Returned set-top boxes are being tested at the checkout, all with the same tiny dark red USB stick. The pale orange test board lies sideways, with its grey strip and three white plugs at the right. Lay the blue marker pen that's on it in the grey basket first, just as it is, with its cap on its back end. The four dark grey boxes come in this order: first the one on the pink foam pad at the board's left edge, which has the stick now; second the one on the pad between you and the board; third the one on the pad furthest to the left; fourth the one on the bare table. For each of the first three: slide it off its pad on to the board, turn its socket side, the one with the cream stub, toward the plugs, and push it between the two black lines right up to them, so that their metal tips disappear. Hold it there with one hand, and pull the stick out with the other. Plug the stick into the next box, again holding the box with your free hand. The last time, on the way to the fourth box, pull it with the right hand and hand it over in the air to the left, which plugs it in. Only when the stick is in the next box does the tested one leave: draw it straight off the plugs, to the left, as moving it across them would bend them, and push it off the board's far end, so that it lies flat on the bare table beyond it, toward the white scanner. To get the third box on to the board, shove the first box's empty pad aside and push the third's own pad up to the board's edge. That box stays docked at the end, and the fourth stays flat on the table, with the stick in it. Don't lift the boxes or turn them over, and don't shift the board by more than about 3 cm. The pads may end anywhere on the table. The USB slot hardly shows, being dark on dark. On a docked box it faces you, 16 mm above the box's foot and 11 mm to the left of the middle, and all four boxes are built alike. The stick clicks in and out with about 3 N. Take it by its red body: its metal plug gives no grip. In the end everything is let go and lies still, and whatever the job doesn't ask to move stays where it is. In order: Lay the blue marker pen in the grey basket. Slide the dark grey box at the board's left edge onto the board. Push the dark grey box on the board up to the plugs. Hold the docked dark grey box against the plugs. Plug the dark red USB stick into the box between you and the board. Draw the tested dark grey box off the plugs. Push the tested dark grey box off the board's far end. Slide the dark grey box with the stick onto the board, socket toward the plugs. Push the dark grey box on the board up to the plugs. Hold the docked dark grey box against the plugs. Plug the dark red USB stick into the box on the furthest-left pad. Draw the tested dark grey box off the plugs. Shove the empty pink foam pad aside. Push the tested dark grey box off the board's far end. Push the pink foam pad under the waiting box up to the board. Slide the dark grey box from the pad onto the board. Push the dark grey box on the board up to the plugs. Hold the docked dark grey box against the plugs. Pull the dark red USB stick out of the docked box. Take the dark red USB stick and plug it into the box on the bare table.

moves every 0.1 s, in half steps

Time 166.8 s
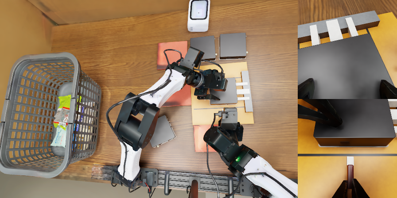C571 R529704274501572570600499499006 L528702300574564479473500404068

R492490504 L492528496497496510500
R492492506 L492528496497496510500
R494494504 L492528496497496510500
R498496502 L492528496497496510500
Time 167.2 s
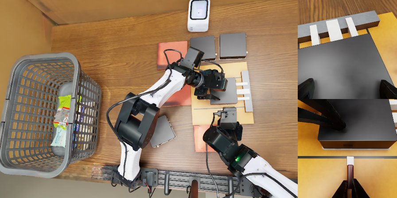C571 R528703274500571570600500500006 L528702300574564479473500404068

L492528496497496510500
L492528496497496510500
L492528496497496510500
L492528496497496510500
R496476504502502502495 L502500508500496508500
R492452508504502506495 L511474517504496506500
R482432509503500518495 L503454520500492502500
